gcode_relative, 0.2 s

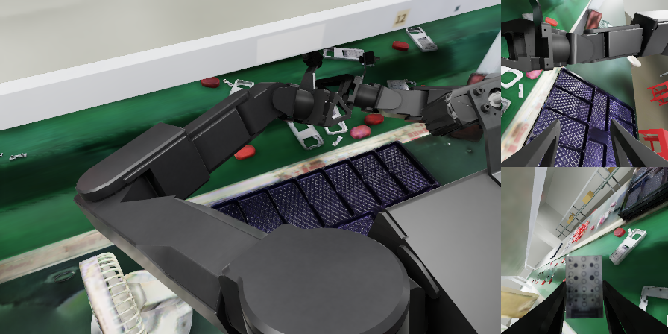R 559 -162 169, 72 69 -1, 45 -48 -75, 37. L 404 -102 228, -7 -89 -46, -83 -20 52, 50. Camera -59 288 747, 59 -25 -77, -39 -92 0

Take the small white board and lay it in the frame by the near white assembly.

T1 G91 G1 X3.5 Y2.0 Z-7.2 A-4.1 B2.2 C-1.2 S32.9
T2 G91 G1 X-19.5 Y1.6 Z-9.6 A3.6 B-1.1 C-2.2 S52.1
